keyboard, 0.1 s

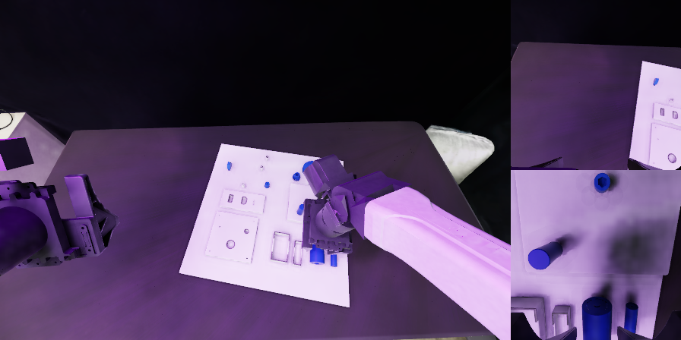R 145 516 102, 2 99 11, 99 -1 -14, 45. L -254 323 100, -6 68 73, 100 0 8, 74. Camera 554, 0 85 52, 100 0 0

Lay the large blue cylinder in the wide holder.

-
